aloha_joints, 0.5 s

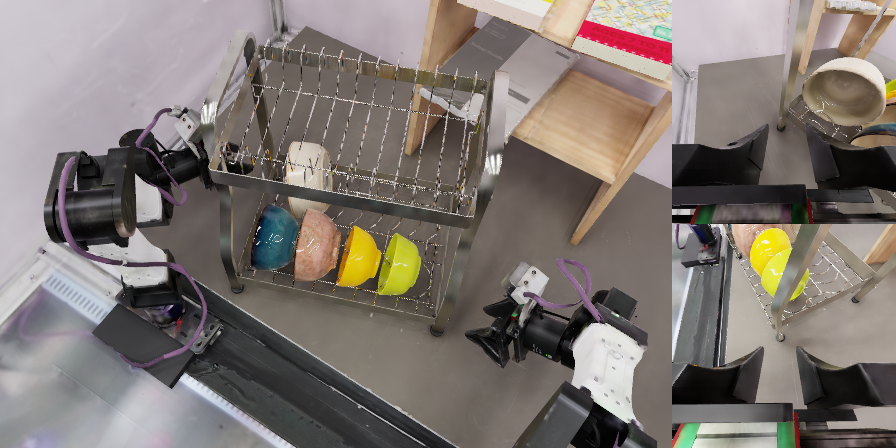R joints -5 83 47 -54 -67 -86, 235 -183 124, 9 92 -39, 99 -12 -5, 52. L joints 38 80 11 62 64 2, 301 347 123, 90 -44 -7, -43 -90 9, 56. Camera -165 -161 984, 43 27 -86, 53 -85 0
[0.662, 1.402, 0.187, 1.090, 1.117, 0.032, 0.66, -0.096, 1.440, 0.829, -0.942, -1.167, -1.510, 0.61]

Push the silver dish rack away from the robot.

[0.670, 1.387, 0.193, 1.118, 1.150, 0.053, 0.65, -0.075, 1.553, 0.897, -1.119, -1.241, -1.794, 0.59]
